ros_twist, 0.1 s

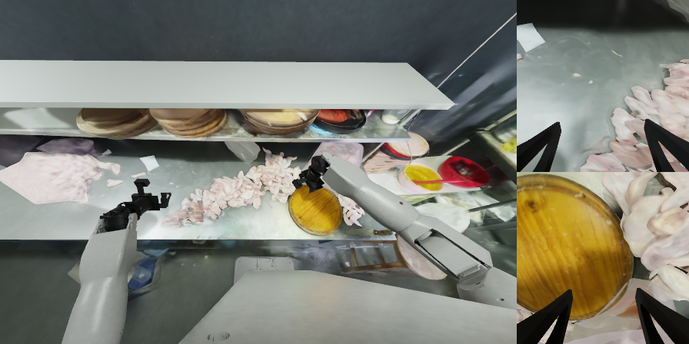R 500 -201 122, -7 2 -100, 91 42 -5, 67. L 420 523 182, 71 1 -71, 1 -100 -1, 89. Base. Head 0 58. Camera 161 62 821, 52 0 -85, 1 -100 1

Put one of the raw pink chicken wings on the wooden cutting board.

right_twist: {linear: {x: 0.128, y: 0.190, z: -0.019}, angular: {x: -0.07, y: 0.09, z: 0.63}}
right_gripper: {position: 0.067}
left_twist: {linear: {x: 0.000, y: 0.000, z: 0.000}, angular: {x: 0.00, y: 0.00, z: 0.00}}
left_gripper: {position: 0.089}
cmd_vel: {linear: {x: 0.000, y: 0.000}, angular: {z: 0.00}}
head: {pan: 0.00, tilt: 0.00}
